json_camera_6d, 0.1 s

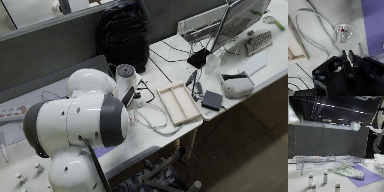R -85 36 1114, -4 39 92, -98 17 -11, 16. Camera 1078, 0 -60 -80
{"arm": {"position": [-0.085, 0.036, 1.114], "rotation": [0.198, 0.903, -0.380, -0.979, 0.168, -0.112], "gripper": 0.016}}

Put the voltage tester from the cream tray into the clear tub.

{"arm": {"position": [-0.086, 0.049, 1.103], "rotation": [0.206, 0.890, -0.407, -0.978, 0.170, -0.124], "gripper": 0.017}}
